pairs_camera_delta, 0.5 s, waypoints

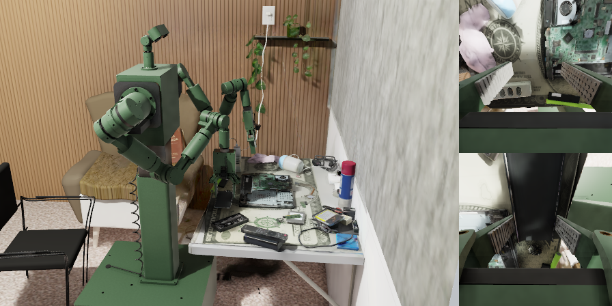R -19 185 1899, 1 91 42, -99 -4 10, 67. L 124 -15 2196, 17 93 32, -11 34 -93, 81. Camera 874, 0 -94 -34

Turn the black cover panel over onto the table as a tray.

R: position x=-8 y=+21 z=+15 rotation rx=-0.3 ry=+0.0 rz=+0.0 grip=-5 | L: position x=+0 y=+0 z=+0 rotation rx=+0.0 ry=-0.1 rz=+0.0 grip=+2
